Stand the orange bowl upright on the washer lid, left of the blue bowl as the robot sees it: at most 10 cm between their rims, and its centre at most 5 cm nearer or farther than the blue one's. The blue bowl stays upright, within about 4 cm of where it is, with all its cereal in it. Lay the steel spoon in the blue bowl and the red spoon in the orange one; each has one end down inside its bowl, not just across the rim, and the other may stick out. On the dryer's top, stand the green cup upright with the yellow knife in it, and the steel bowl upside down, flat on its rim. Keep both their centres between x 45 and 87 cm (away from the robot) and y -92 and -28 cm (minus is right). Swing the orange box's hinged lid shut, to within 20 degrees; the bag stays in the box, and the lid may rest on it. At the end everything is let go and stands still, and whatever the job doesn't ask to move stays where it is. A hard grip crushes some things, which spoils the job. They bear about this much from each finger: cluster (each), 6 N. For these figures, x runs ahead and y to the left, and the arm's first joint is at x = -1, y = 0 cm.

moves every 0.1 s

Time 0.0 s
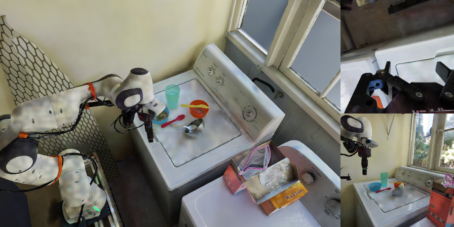C554 R473748396506597475481526595088e372669345

R508507510501503497500
R517514520503505495500
R531526537505510490491
R542536548506513488491
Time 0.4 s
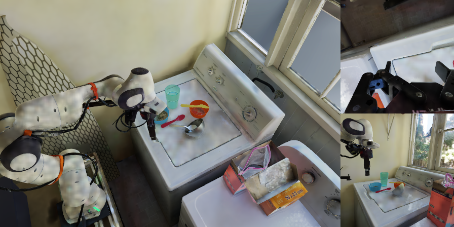C554 R478751403511597479488523597083e376668347

R550543556507516486471
R555547559507518485478
R558546562508518485460
R560545565510518485470
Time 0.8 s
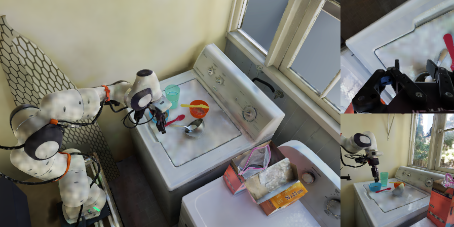C554 R492764420523596484507515599054e390667355

R559543564511518486473
R557541562511517487483
R548534552510514490491
R539527543508512492500
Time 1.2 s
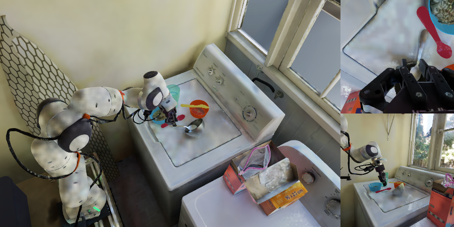C554 R506776436533593488523504597031e409669362

R527516528506508495500
R517506517503505497500
R509500509502502498500
R505497505
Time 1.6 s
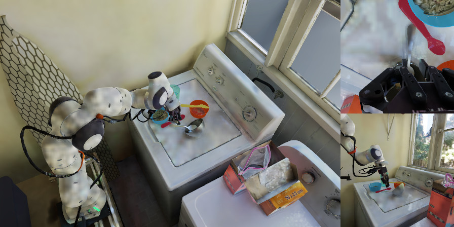C554 R511780441535593490527500596031e417671365

R503497503
R503497502
R502498501
R502499500
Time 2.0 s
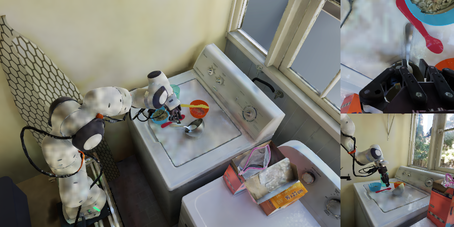C554 R511779441536593490528499596031e417671365

hold
hold
hold
hold
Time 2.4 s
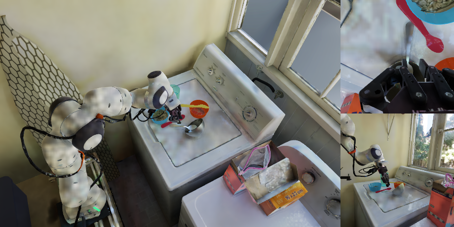C554 R512779441536593490528499596031e417671365

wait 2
R498514499
R497526497500498500500
R499535496
R502538494
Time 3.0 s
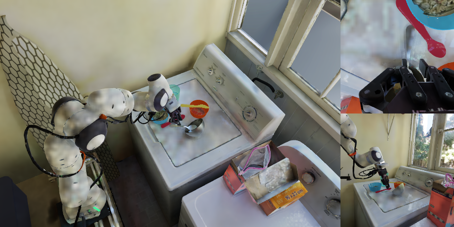C554 R512785441537593491526499596031e419672365

R504532494
R506526494
R504515495
R502508496
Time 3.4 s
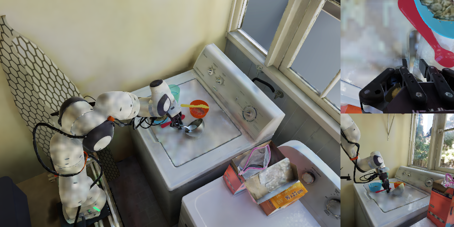C554 R513792441536593491526499597031e424674366

R501502497
R501499497
R501499497500500499469
R501499497500500499469
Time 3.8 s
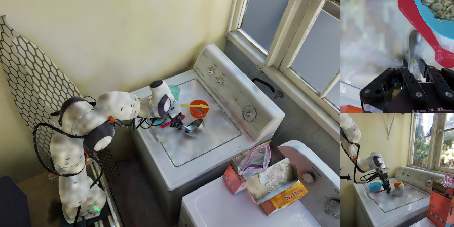C554 R513793441536593491526499597024e424674366

R500499497500500500472
R499500497499500500481
R498500498499500500490
R497500499499500500490
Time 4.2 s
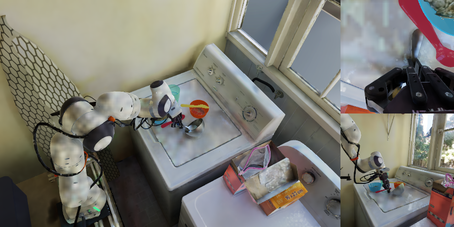C554 R514793440536593491526499597010e424674367

R497500499500500500490
R497500498
R498500498
R498500498
R498500498
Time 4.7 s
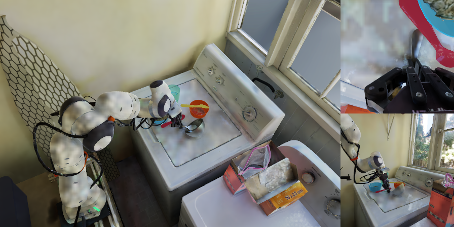C554 R514793440537593491526499597010e424674367

R499500498
R499500499
hold
hold
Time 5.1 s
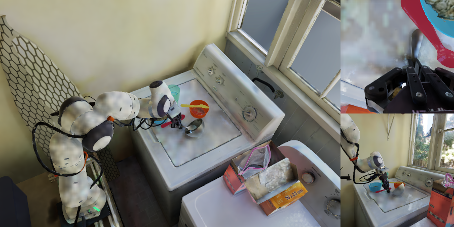C554 R513793440537593491526499597010e423674366

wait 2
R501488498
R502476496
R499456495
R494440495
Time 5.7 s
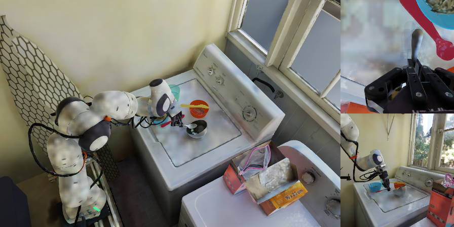C554 R514787440537593493527497596010e420673365

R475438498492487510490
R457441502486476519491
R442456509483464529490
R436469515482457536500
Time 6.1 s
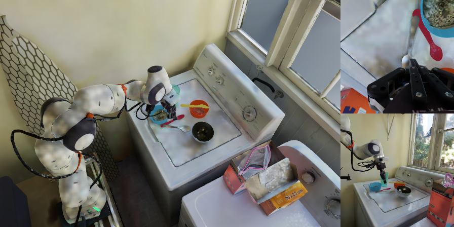C554 R502771439524596488506511599000e411669363

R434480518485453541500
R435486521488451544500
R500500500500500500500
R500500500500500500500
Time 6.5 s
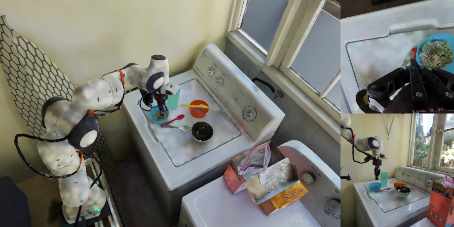C554 R487767442502598481470519594000e412670365

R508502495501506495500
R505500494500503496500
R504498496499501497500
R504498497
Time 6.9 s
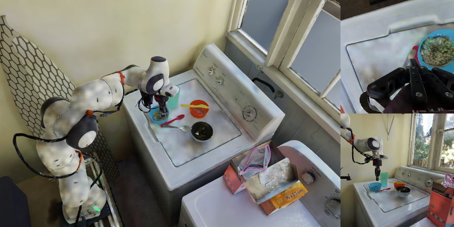C554 R488768441503598481475519595000e411670365

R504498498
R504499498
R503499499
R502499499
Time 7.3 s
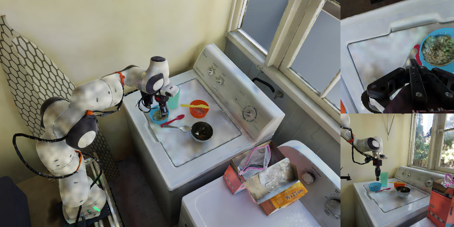C554 R489767440504598481475520595000e411669365

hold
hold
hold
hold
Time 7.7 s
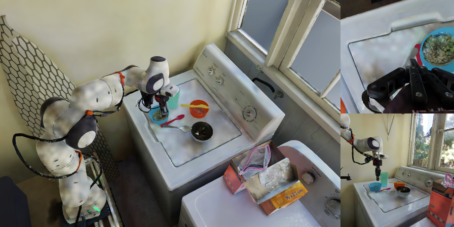C554 R489767440505598481475520595000e411669365

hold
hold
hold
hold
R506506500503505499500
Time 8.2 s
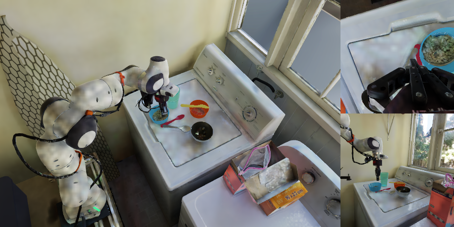C554 R489767440505598481476520595000e411669364

R512511499505510498500
R523520498509518498519
R530527497512524498519
R533530498514527499528
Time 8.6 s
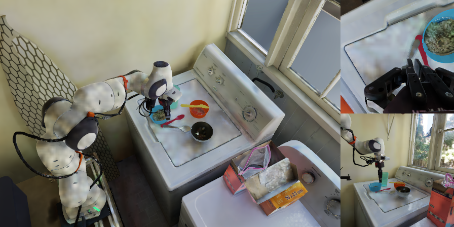C554 R496771439508599487492513599016e412670364

R532533500515528500519
R525528503513524502511
R519523504511519502500
R510514506507512503500
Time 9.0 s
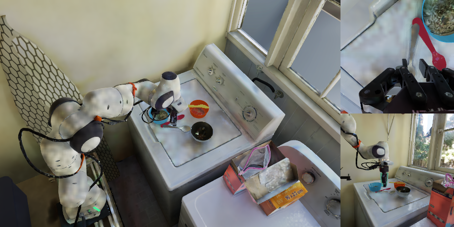C554 R505779437508600497515502599031e417671363

R504508507505507503500
R499504507503504503500
R498503507503503503500
R498503507503502503500
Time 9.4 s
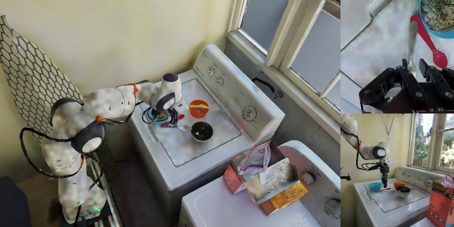C554 R505780438508600498518501598031e418671363

R498503507502502503500
R499503505502501502500
R500503504
R501502504
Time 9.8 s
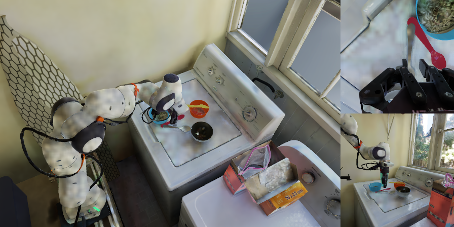C554 R505780439506600500520499598031e418671363

R501501503
R502499502
R502498501
R502498501
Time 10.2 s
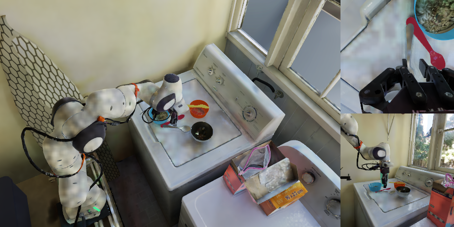C554 R505781439506600500520499598031e419671364

hold
hold
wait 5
R494513499
R489526499499500501500
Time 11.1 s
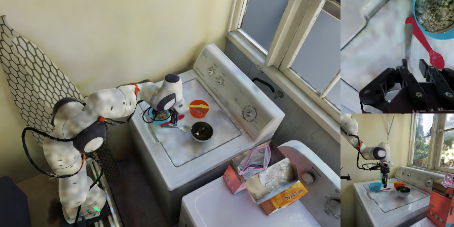C554 R505781440505600500520499598031e419672364

R490535499
R493540498
R498535497
R501529496499501497500
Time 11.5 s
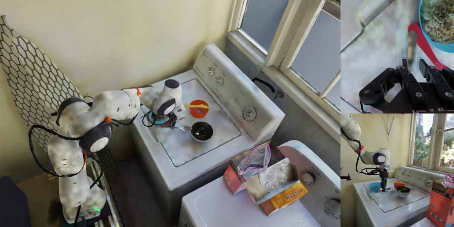C554 R502791440502600500518499598031e423673365

R502518497499502497500
R502509497499502496500
R501504498499502496500
R501503497499502496500
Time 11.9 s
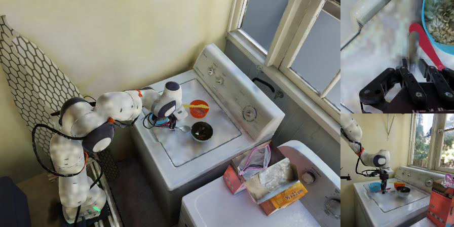C554 R502794440502600500518499598031e425674366

R501503497499502496470
R501503497499502496470
R500503496499502497472
R499504494499501498481
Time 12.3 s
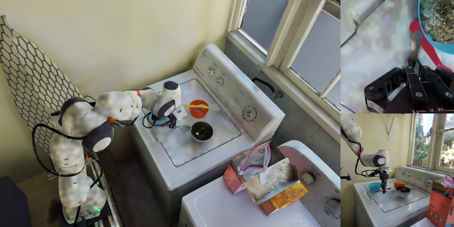C554 R503794441505600501519499598011e424674366

R498504493499501500489
R498504493499500500490
R498504493499500501490
R498504493
